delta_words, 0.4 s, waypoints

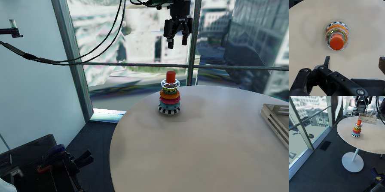R 132 133 654, 0 100 -1, 73 0 69, 87. Camera 428, -1 48 88, 100 3 0

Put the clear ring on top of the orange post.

done
